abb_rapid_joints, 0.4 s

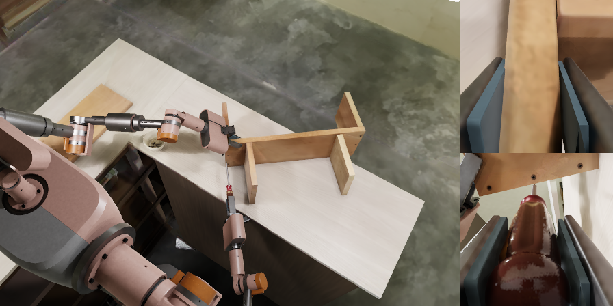R joints 94 -53 -127 -88 3 -23 132, 406 -224 92, 76 64 0, -14 17 -97, 22. L joints -126 -107 152 -70 -11 58 -19, 584 -133 169, 46 -54 -71, -76 -65 0, 21. Camera -19 -521 1362, 40 28 -87, 57 -82 0
T_ROB_R: MoveAbsJ [93.6,-52.6,-126.5,-87.6,2.8,-23.0,131.9], vmax, fine, tool0;
T_ROB_R: g_MoveTo 22.4;
T_ROB_L: MoveAbsJ [-125.7,-106.7,152.2,-70.4,-11.0,57.7,-19.0], vmax, fine, tool0;
T_ROB_L: g_MoveTo 20.8;

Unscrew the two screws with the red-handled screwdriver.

T_ROB_R: MoveAbsJ [95.1,-52.9,-127.3,-87.0,2.6,-22.5,132.4], vmax, fine, tool0;
T_ROB_R: g_MoveTo 0.0;
T_ROB_L: g_MoveTo 0.0;
